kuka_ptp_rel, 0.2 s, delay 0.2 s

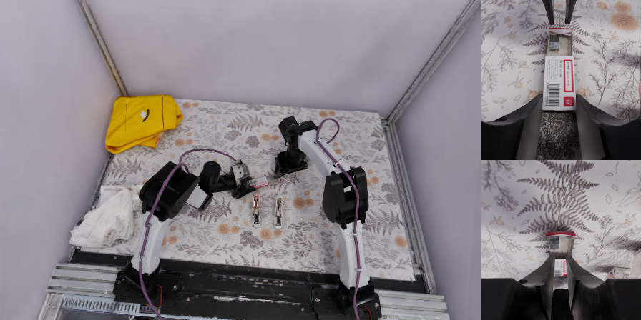R joints 22 135 117 -73 -1 93, 412 -95 53, 0 1 -100, -94 -33 0, 16. L joints -26 128 49 63 43 10, 378 3 18, 33 -92 -22, -94 -33 -1, 37. Camera -106 25 987, 52 3 -86, 8 -100 2

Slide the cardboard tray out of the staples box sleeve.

R: PTP_REL {A1 0.02, A2 0.22, A3 0.44, A4 -0.33, A5 -0.04, A6 0.01}
R: GRIP(9.0)
L: GRIP(34.6)
